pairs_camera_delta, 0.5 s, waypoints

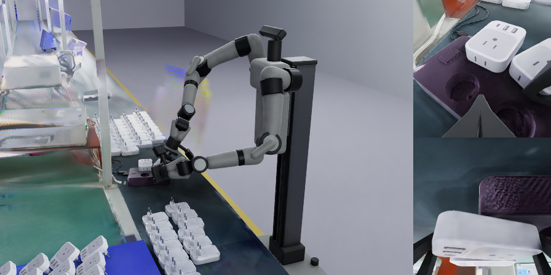R -193 115 1913, -47 84 26, 10 35 -93, 89. L -220 149 1829, -60 14 78, 75 -22 62, 0. Camera 819, 0 -94 -34

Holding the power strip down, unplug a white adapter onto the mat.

R: position x=-2 y=-1 z=+0 rotation rx=+0.0 ry=+0.9 rz=+0.2 grip=+1 | L: position x=+1 y=+6 z=+1 rotation rx=-0.2 ry=-0.4 rz=-0.7
